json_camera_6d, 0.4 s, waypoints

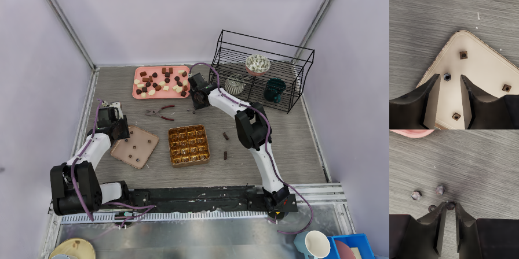R 18 -119 1081, -17 -5 98, 95 -28 15, 13. L -327 15 981, -7 -17 98, 99 -16 4, 29. Camera 939, -1 -45 -89
{"right": {"position": [0.018, -0.119, 1.081], "rotation": [-0.271, -0.958, -0.095, 0.947, -0.283, 0.154], "gripper": 0.013}, "left": {"position": [-0.327, 0.015, 0.981], "rotation": [-0.146, -0.973, -0.176, 0.987, -0.155, 0.040], "gripper": 0.029}}

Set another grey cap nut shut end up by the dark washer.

{"right": {"position": [0.024, -0.109, 1.088], "rotation": [-0.274, -0.959, -0.068, 0.949, -0.281, 0.141], "gripper": 0.000}, "left": {"position": [-0.328, 0.033, 0.993], "rotation": [-0.137, -0.983, -0.122, 0.988, -0.144, 0.051], "gripper": 0.030}}
